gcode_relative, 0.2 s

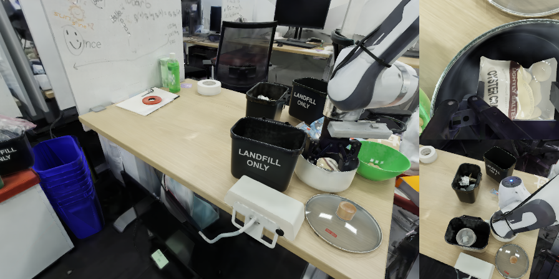R 442 -103 30, -12 10 -99, 69 72 -1, 76. Camera 262 501 468, 65 -53 -54, -63 -78 1

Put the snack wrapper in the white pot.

G91 G1 X-0.1 Y0.2 Z0.7 A0.0 B-0.2 C0.0 S88.4
